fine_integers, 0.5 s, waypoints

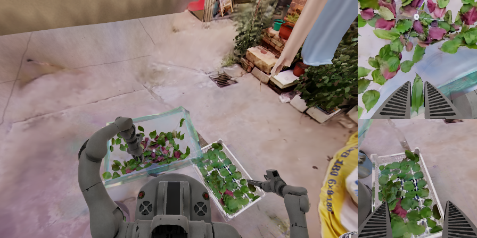R 344 -560 584, 56 14 -82, 24 -97 0, 119. L 492 254 548, -10 -5 -99, -26 -96 8, 29. Camera -68 -20 1695, 64 -1 -77, 0 -100 1
34414,-56005,58372,-29007,-3577,-9176,11872,49164,25412,54779,30447,-4148,-1368,2865

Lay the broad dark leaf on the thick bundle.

34411,-55962,58357,-28994,-3579,-9179,11866,42518,12744,57495,25855,-4672,-734,2541
